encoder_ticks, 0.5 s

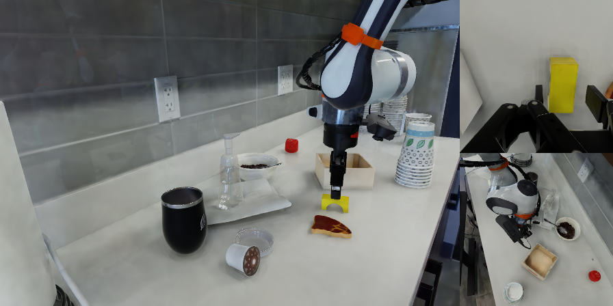R joints -5 10 -4 -147 2 158 -42, 442 -68 48, 0 0 -100, -53 85 0, 51. Camera 67 528 368, 76 -57 -31, -61 -79 -4
1993,2164,2007,370,2073,3845,1572,51

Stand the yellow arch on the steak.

2003,2167,2001,372,2077,3845,1572,51
